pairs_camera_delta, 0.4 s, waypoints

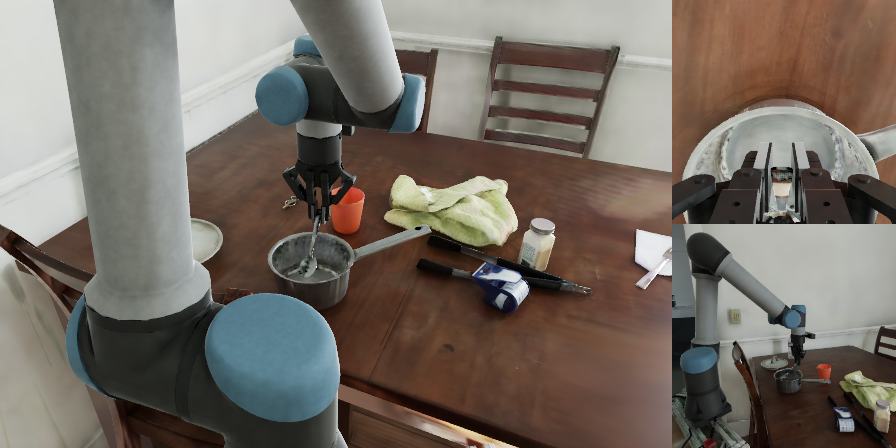R -30 -22 925, -1 87 50, 97 12 -19, 11. Camera 625, 1 -84 -54

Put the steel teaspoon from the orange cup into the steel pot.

position x=-1 y=+27 z=+10 rotation rx=-0.2 ry=+0.0 rz=+0.1 grip=-11
